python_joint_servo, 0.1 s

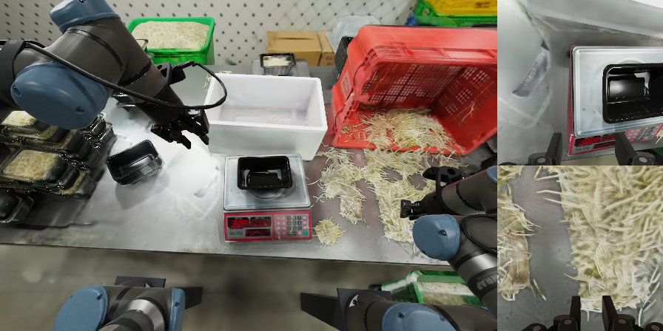R joints -90 -64 -142 -59 89 13, 289 -495 116, 10 -3 -99, -21 -98 1, 22. L joints -89 -76 -103 -91 73 -3, 395 151 327, 3 -30 -95, 6 -95 31, 50. Camera 78 -9 742, 52 4 -86, 5 -100 -2
right.servo_j([-1.563, -1.119, -2.479, -1.038, 1.561, 0.218])
right.gripper.move(0.022)
left.servo_j([-1.560, -1.335, -1.795, -1.589, 1.273, -0.053])
left.gripper.move(0.050)

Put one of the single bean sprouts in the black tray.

right.servo_j([-1.637, -1.158, -2.603, -0.960, 1.590, 0.210])
right.gripper.move(0.023)
